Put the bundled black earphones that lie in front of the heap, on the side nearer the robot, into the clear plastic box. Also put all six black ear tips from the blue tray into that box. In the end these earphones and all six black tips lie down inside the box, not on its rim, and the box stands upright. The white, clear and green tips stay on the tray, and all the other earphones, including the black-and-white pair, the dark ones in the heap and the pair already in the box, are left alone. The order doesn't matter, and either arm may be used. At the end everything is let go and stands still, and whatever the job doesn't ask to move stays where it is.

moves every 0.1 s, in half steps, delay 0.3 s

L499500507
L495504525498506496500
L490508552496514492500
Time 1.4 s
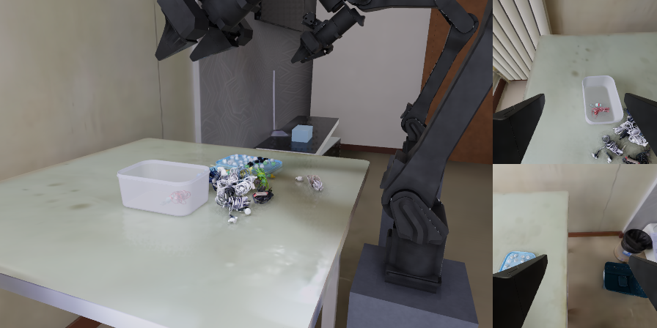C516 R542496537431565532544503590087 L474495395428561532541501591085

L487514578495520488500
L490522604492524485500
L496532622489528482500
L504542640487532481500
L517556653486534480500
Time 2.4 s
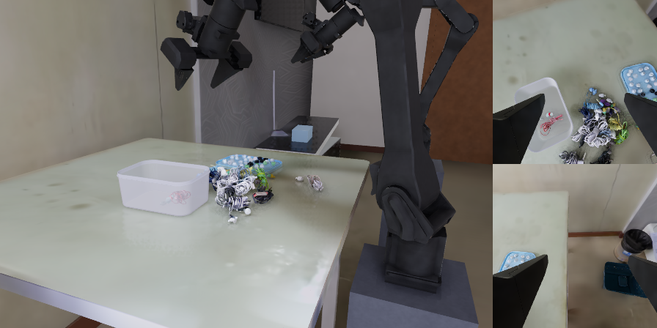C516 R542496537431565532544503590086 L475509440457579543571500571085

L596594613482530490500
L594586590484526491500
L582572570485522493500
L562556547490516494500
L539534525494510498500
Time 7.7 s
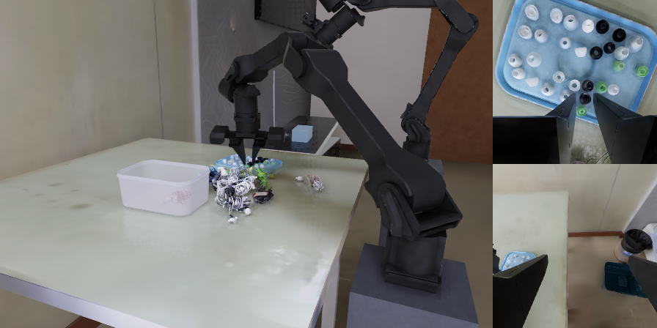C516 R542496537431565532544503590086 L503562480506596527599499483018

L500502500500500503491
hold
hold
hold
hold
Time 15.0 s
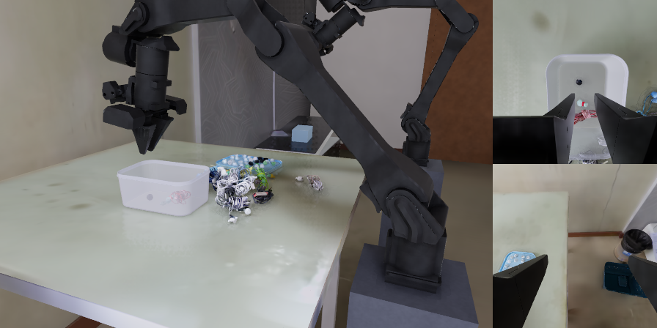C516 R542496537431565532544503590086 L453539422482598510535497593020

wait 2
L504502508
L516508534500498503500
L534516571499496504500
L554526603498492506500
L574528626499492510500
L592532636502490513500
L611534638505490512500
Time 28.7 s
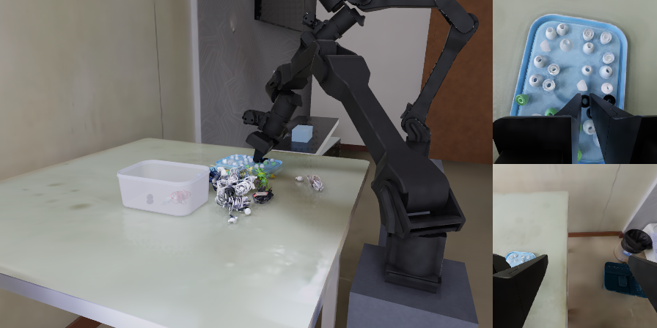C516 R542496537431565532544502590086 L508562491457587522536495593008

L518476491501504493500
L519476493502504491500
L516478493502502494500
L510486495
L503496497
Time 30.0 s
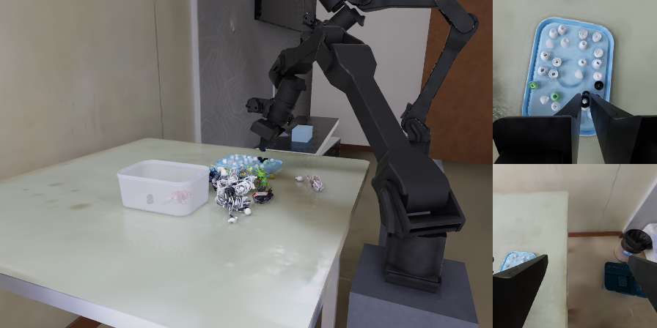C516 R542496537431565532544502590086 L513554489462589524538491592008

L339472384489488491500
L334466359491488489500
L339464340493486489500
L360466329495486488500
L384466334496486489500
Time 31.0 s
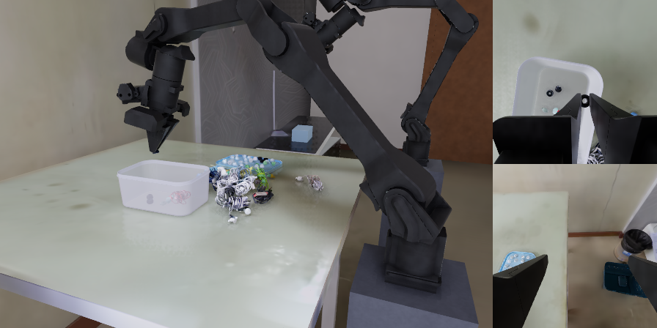C516 R542496537431565532544502590086 L452541430473596509518496598008

hold
hold
hold
hold
L493540502497500497500
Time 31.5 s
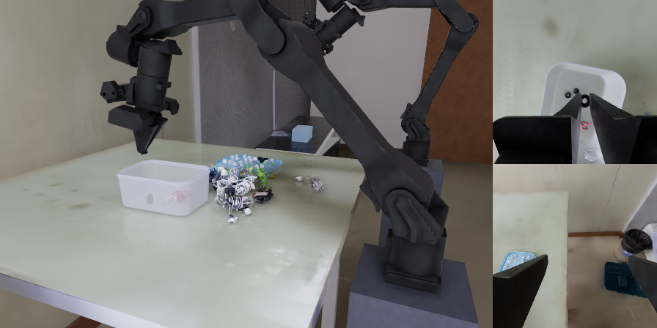C516 R542496537431565532544502590086 L450539424475596509517496598008

L489618501492500488500
L491644498490500484500
L498586499493500489500
L500518500
L499494502
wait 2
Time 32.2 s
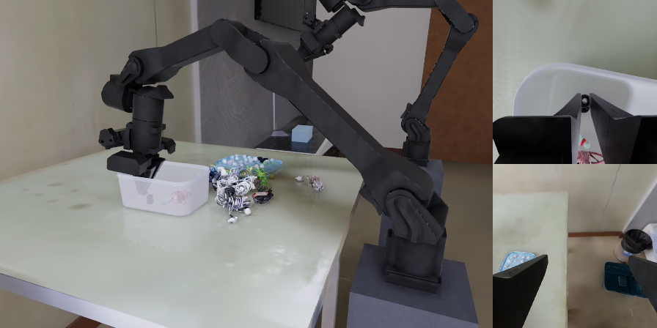C516 R542496537431565532544502590086 L449560423483598503517500599008

hold
L499496502502500501513
L498498499500500500513
L500498500500500500506
hold
hold
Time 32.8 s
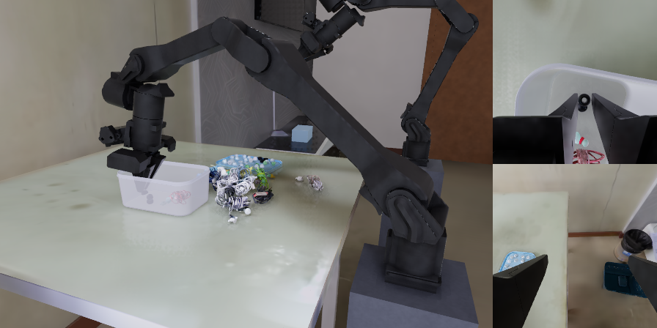C516 R542496537431565532544502590086 L449559424482598504517499599019

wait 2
L503458500502500504500
L511378499507500511500
L515354497510500513500
L511414499505500510500
L503482500
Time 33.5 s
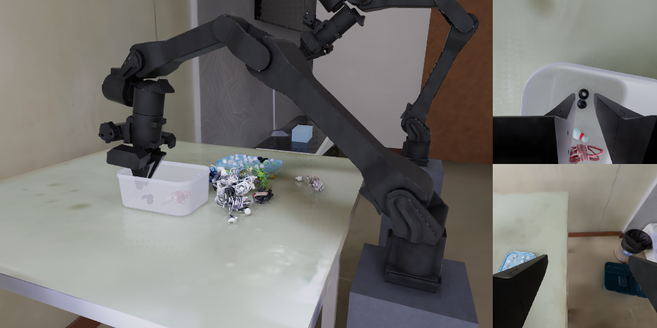C516 R542496537431565532544502590086 L449554424481598505517499599020

L501506498
hold
hold
hold
hold
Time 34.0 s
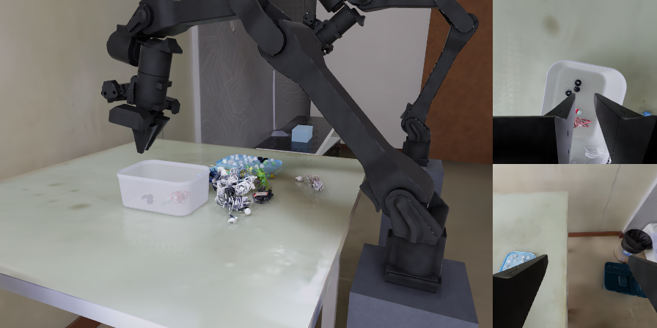C516 R542496537431565532544502590086 L451539424476597508517496598020

L504502514502502501500
L517510551500508506500
L538520600499516510500
L566530645500524513500
L594538671501528514500
L623540686504530517500
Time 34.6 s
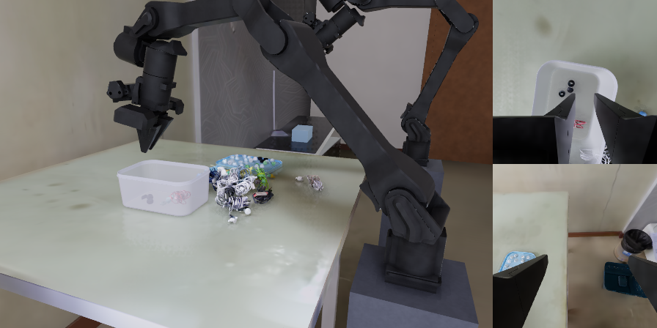C516 R542496537431565532544502590086 L453540430473596509521497598020

L646540684507532519500
L665538671509532518500
L671538645508530515500
L657530615511524512500
L626522580509518508500
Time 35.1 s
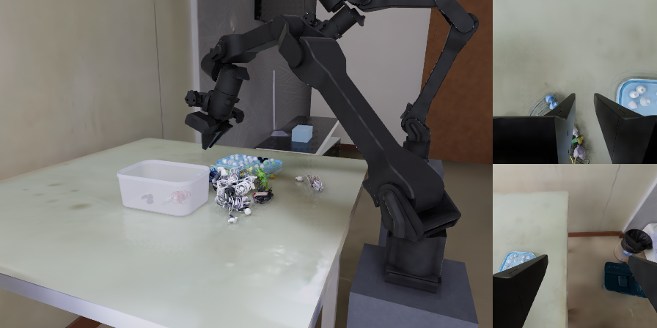C516 R542496537431565532544502590086 L477548469464592519543498590020

L577514545506510505500
L528506516
L504504501
hold
hold
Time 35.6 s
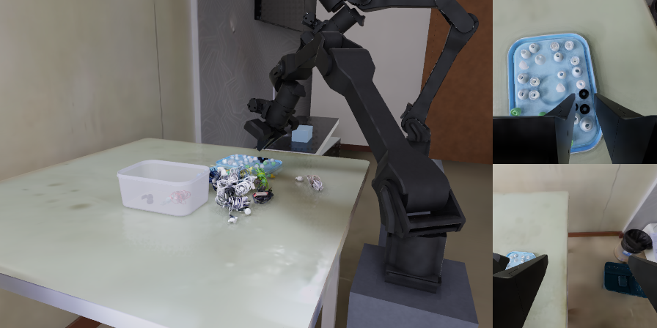C516 R542496537431565532544502590086 L512556496461586533560497580020

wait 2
L495510503499500502500
L492520509499498504500
L494522510
L496520505
L499520502
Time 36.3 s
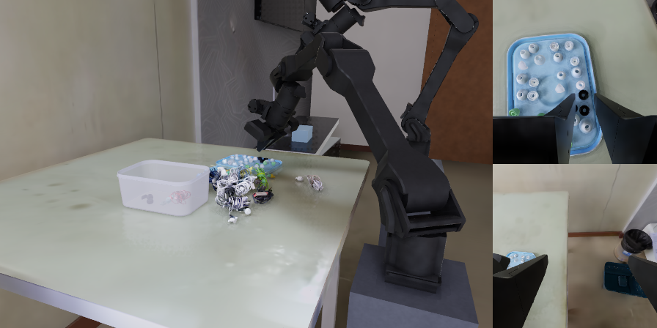C516 R542496537431565532544502590086 L512557496460586532560498580020

L500518500
L502512501
L500508500
L500506500
L500504500500500500490
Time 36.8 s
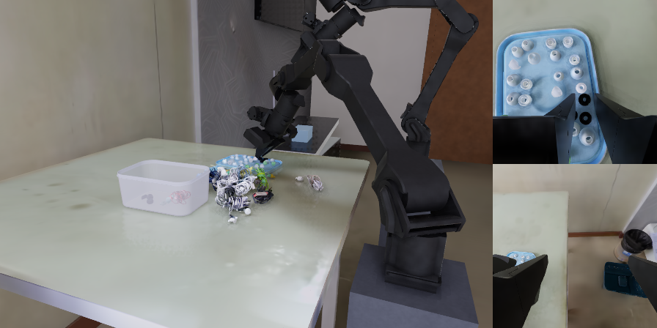C516 R542496537431565532544502590086 L511561497458585532559499580020

L500502500500500500490
hold
hold
hold
hold
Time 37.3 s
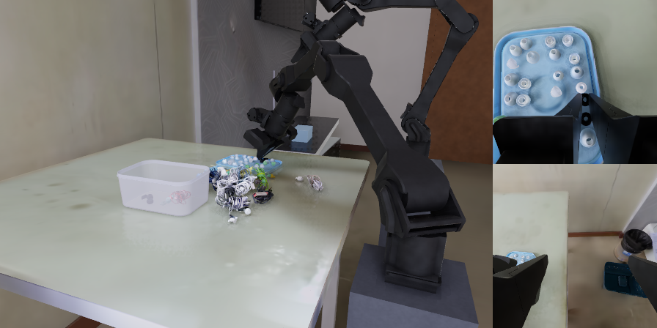C516 R542496537431565532544502590086 L511562497458585532559499580007

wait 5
L500488500
L500476500
L507472495
L513474490501502498500
L516476487
L514476486501502496500
L514476486
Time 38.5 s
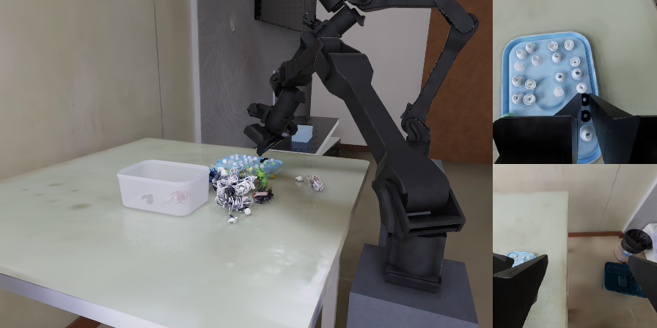C516 R542496537431565532544502590086 L512558496459585532560499580008

L509486492
L504494498
hold
hold
hold
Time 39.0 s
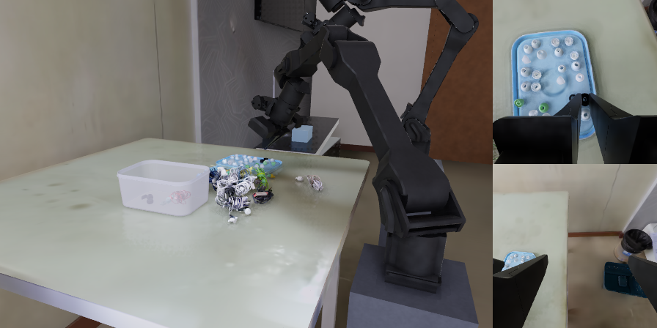C516 R542496537431565532544502590086 L515553494461586533560497580008

L485498493498500499500
L447494473494498498500
L393486444488496495500
L352476411487496494500
L331474381485496490500
L326470355485494487500
L336466335488494487500
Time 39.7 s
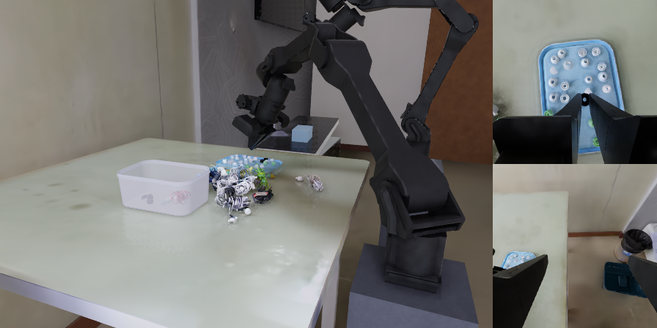C516 R542496537431565532544502590086 L501552486463589528559500581008

L355466325490496487500
L382468329493496486500
L412470350498496487500
L444474384499498492500
L469484429
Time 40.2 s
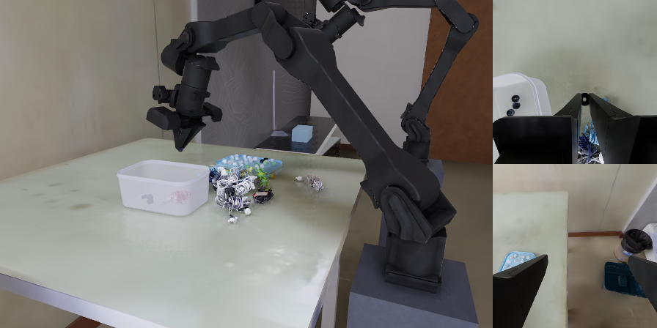C516 R542496537431565532544502590086 L461544447472595516555502584008

L489494473
L497498497
hold
hold
hold
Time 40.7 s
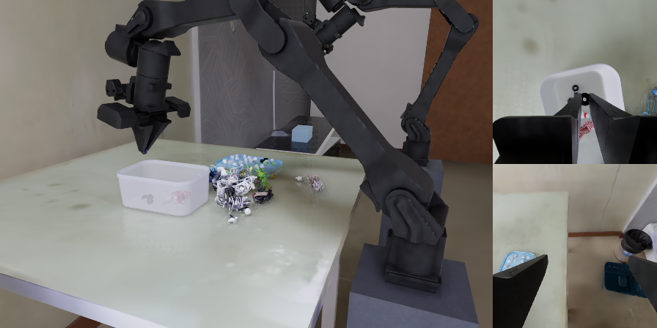C516 R542496537431565532544502590086 L450539426477596515554500584008

hold
L496544505498500493500
L488624508490500484500
L489648507489500482500
L497588503493500489500
L499516502
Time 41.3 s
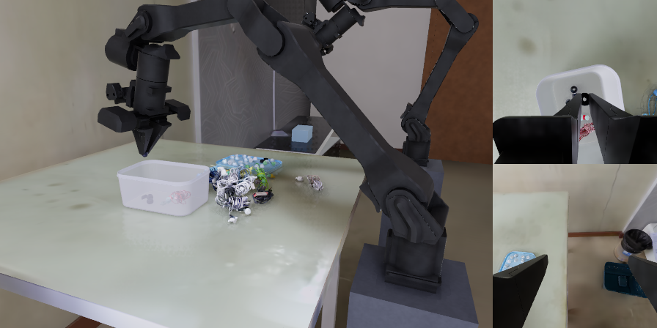C516 R542496537431565532544502590086 L449545427479597514554499584008

L497494503
hold
hold
hold
L500500500500500500513
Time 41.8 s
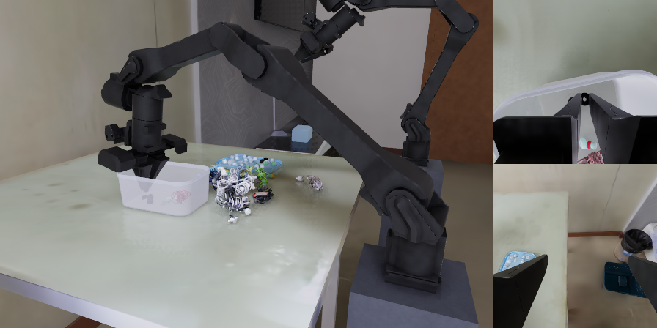C516 R542496537431565532544502590086 L449560428486598510554499584008

L500498500500500500513
L500498500500500500506
hold
hold
hold
hold
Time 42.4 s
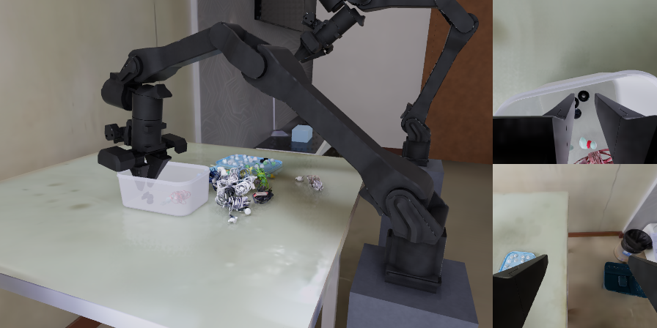C516 R542496537431565532544502590086 L449560428486598511554499584021

L501458498502500504500
L507382495508500512500
L512362492510500516500
L508418496507500511500
L504484498
L501506498
hold
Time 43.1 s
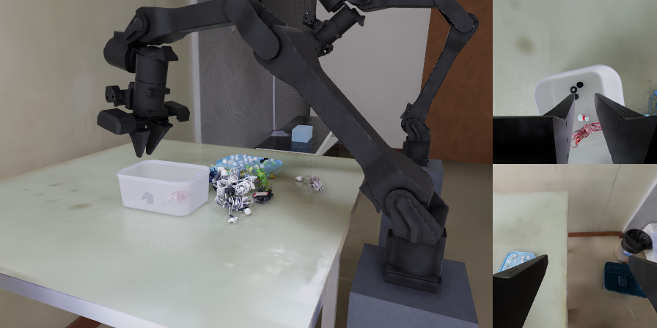C516 R542496537431565532544502590086 L450541427478596515554499584021

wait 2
L507504519500506500500
L533514570502522501500
L571524633505544504500
L616536682506564505500
L657540704509574505500
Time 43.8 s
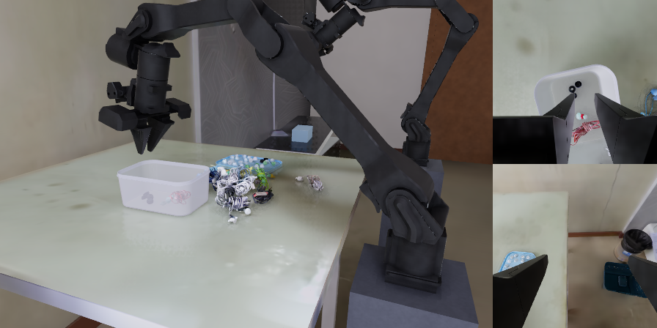C516 R542496537431565532544502590086 L451541430478596516556499583021

L690544700509578505500
L705544679509578505500
L701538644509570505500
L670528602507554504500
L607516556506534502500
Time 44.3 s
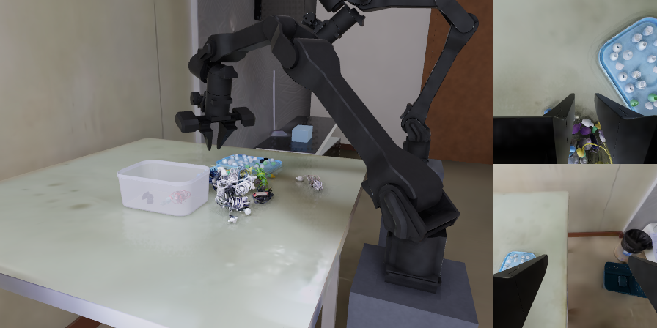C516 R542496537431565532544502590086 L486550475489594532592498538021

L543508521503514500500
L506502502
hold
hold
hold
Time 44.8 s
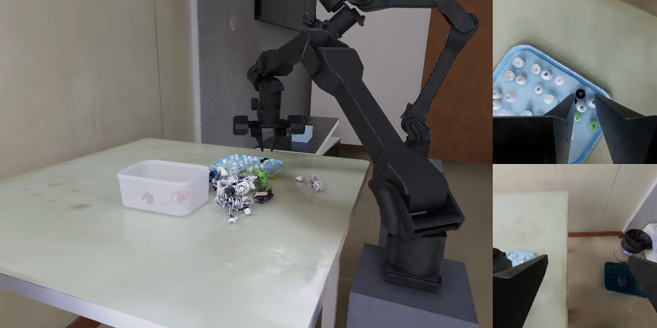C516 R542496537431565532544502590086 L515556494499592539600499505021

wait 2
L500512506500506500500
L500522513502510501500
L500524513502512501500
L499522507502508501500
L499520502
L500516500
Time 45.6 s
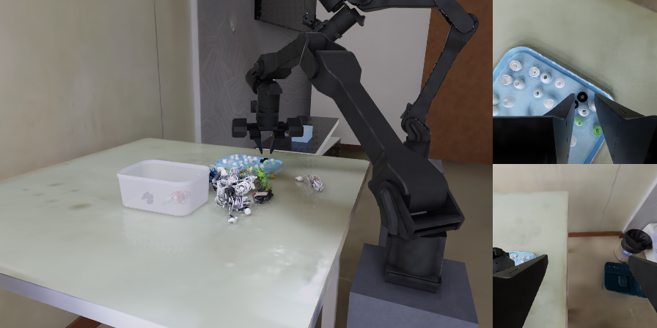C516 R542496537431565532544502590086 L515558495501592539600499501021

L499510502
L499506502
hold
L503504500498500499489
L503502500500500500489
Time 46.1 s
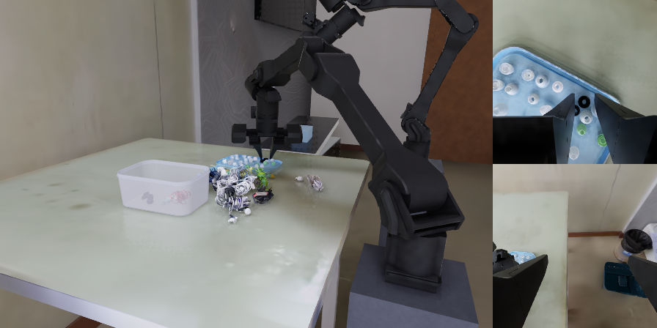C516 R542496537431565532544502590086 L515562495501592540600499498021

hold
hold
hold
hold
hold
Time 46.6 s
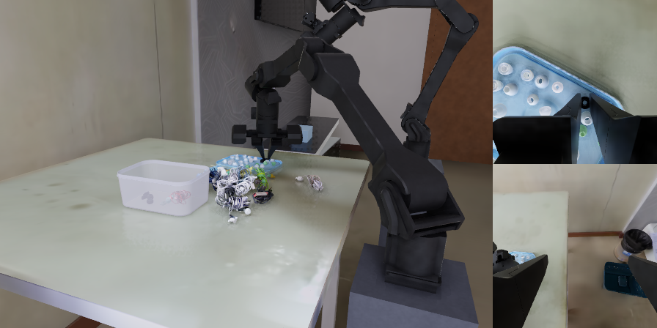C516 R542496537431565532544502590086 L515562495501592540600499498008

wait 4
L498488499
L498476499
L500470494
L500472487
L501474483
L500474482
L500476484
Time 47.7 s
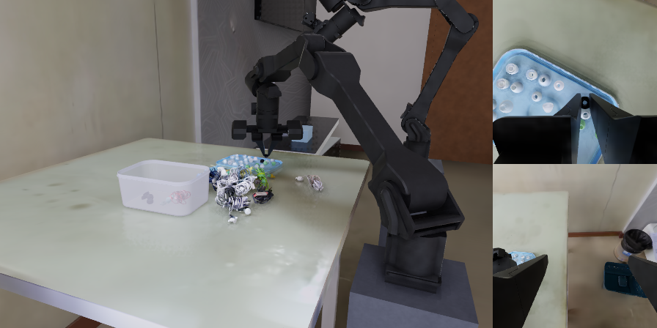C516 R542496537431565532544502590086 L515559494501592540600499499008

L501486493
L500496500
hold
hold
L482496490498494499500
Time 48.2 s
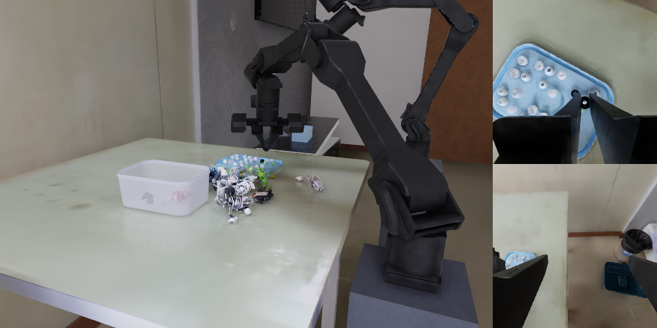C516 R542496537431565532544502590086 L515554491501592540600499499008

L429488463496476499500
L362476422493452496500
L314466376488432495500
L298460336487420494500
L308456309488416492500
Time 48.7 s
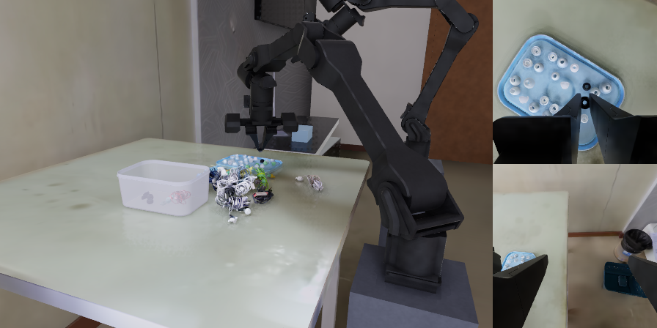C516 R542496537431565532544502590086 L506553486499593538600498509008

L334460297490418494500
L371462306491426495500
L413470340491442495500
L453480400495464496500
L483490462498486499500
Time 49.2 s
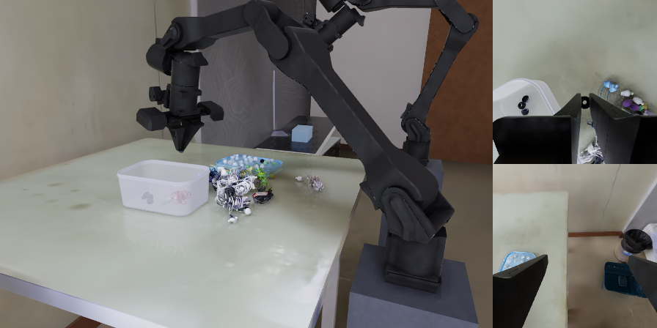C516 R542496537431565532544502590086 L464544447484596523575497566008

L497498495
hold
hold
hold
hold
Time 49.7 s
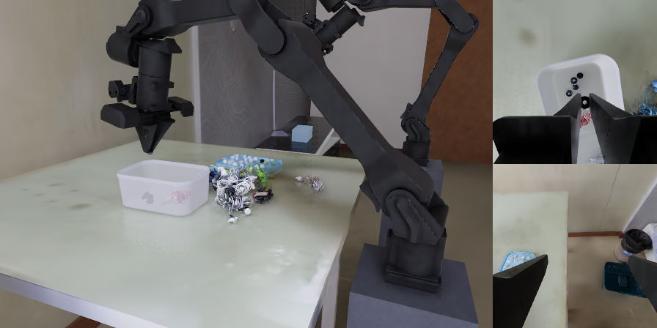C516 R542496537431565532544502590086 L453540425481597513554499584008

L497526503
L494582508497500495500
L498630509493500489500
L502614504495500490500
L504556501
L500510500
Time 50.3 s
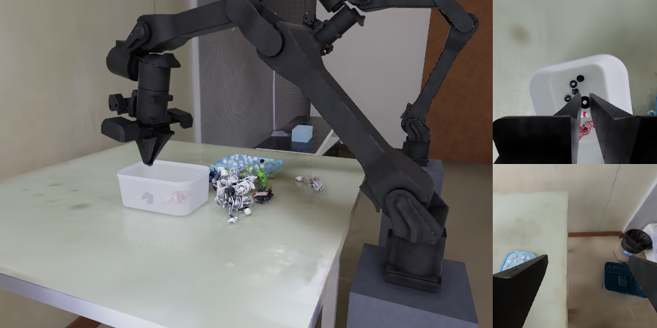C516 R542496537431565532544502590086 L452550426483598512554499584009

hold
hold
hold
L500498503500500500511
L500496503500500500511
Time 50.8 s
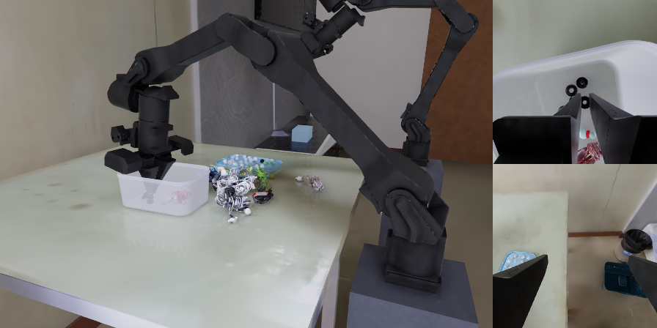C516 R542496537431565532544502590086 L453561426486598510554499584009

L500498500500500500505
hold
hold
hold
hold
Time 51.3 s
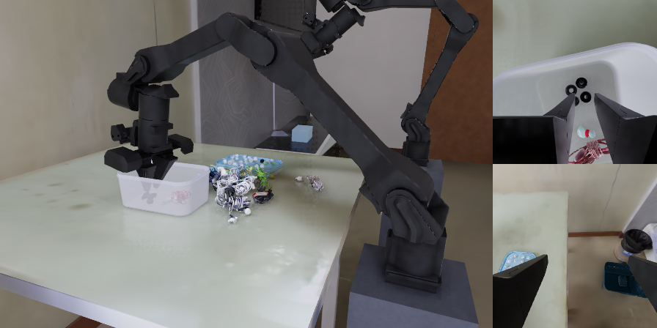C516 R542496537431565532544502590086 L453560426486598510554499584020

L500474500
L504422498502500504500
L508378494503500505500
L512394492503500505500
L507450495
L501492498
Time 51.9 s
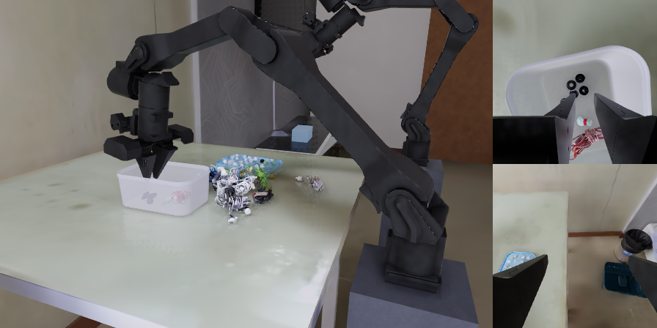C516 R542496537431565532544502590086 L453551426485598511554499584019

hold
hold
hold
hold
L502502513
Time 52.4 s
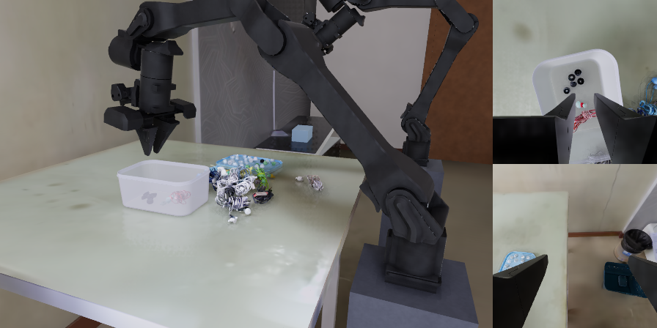C516 R542496537431565532544502590086 L454541425483598512554499584019

L518510547500504503500
L542518593500512506500
L569528632501516508500
L595532654504520511500
L619536666507522511500
L641538664507522511500
L654536652509520511500
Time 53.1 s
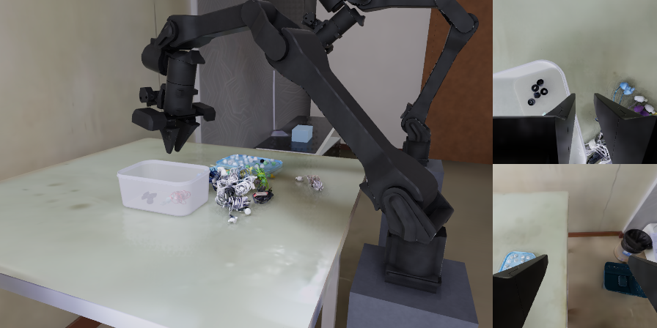C516 R542496537431565532544502590086 L461544441481597514560501580019

L658532632511520509500
L645528604509516508500
L617522573507512504500
L572514542506508502500
L525506514
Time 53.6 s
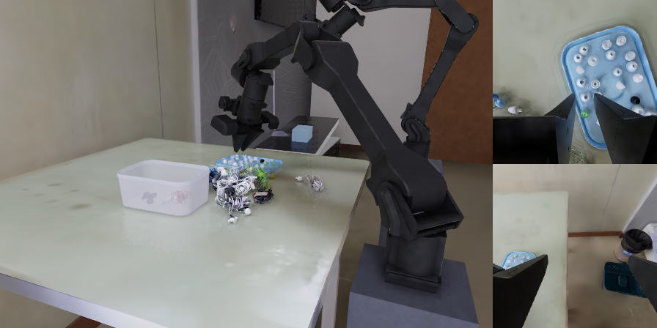C516 R542496537431565532544502590086 L500554483475593525575502567019

L503502503
hold
hold
hold
hold
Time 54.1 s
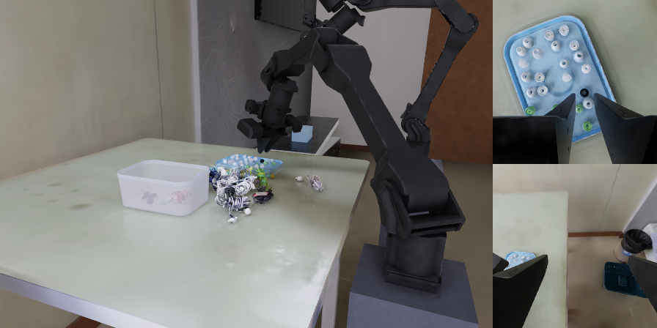C516 R542496537431565532544502590086 L513556490475592530578501563019

L497510503
L495522509500500497500
L497526510
L498522506
L499520502
L502516501
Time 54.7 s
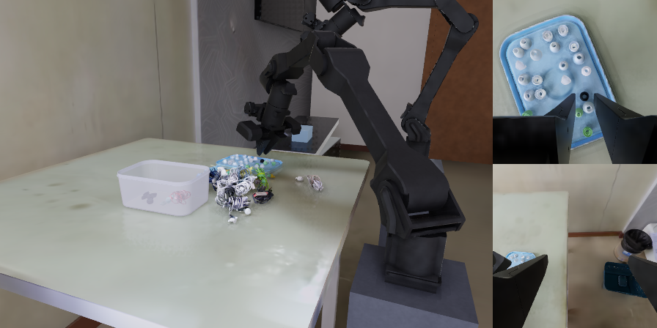C516 R542496537431565532544502590086 L512559491475592529577501563019

L500512500
L498508499
L500504500
L500502500498500499490
L503502500498500499490
